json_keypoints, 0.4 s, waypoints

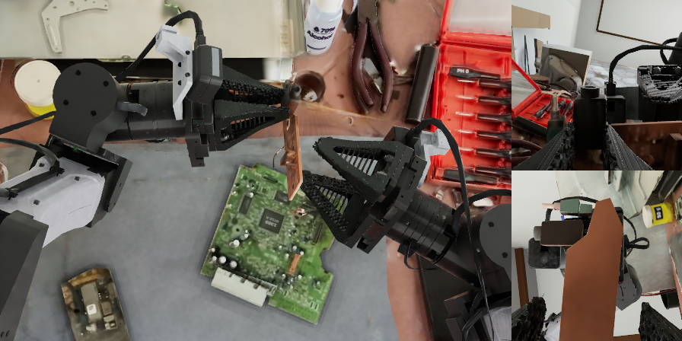R 351 -62 153, 50 87 3, -24 18 -95, 63. L 412 -22 164, 3 -100 9, -98 -1 18, 19. Camera 129 60 872, 29 -8 -95, -2 -100 8
{"right": {"points": [291.4, -166.2, 149.3, 361.3, -69.7, 192.9, 341.4, -55.0, 114.0]}, "left": {"points": [408.5, 97.7, 152.2, 392.7, -21.9, 167.1, 430.8, -21.5, 160.0]}}

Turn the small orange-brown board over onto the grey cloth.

{"right": {"points": [301.7, -144.8, 156.0, 374.2, -49.3, 197.0, 352.9, -34.7, 119.6]}, "left": {"points": [408.5, 97.7, 152.2, 401.9, -21.8, 165.4, 421.6, -21.6, 161.7]}}
